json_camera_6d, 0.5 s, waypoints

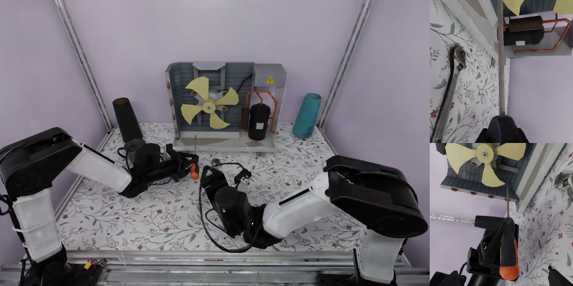R -12 111 649, -35 -50 79, 29 75 60, 81. L -74 64 755, 77 -21 60, 24 -78 -58, 24. Camera 661, -1 -77 -64
{"right": {"position": [-0.012, 0.111, 0.649], "rotation": [0.892, -0.436, 0.116, 0.288, 0.747, 0.599], "gripper": 0.081}, "left": {"position": [-0.074, 0.064, 0.755], "rotation": [-0.588, -0.589, 0.554, 0.241, -0.782, -0.575], "gripper": 0.024}}

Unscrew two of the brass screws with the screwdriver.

{"right": {"position": [-0.035, 0.064, 0.662], "rotation": [0.983, -0.123, 0.135, 0.009, 0.770, 0.639], "gripper": 0.080}, "left": {"position": [-0.057, 0.013, 0.741], "rotation": [-0.698, -0.444, 0.562, 0.028, -0.801, -0.598], "gripper": 0.000}}
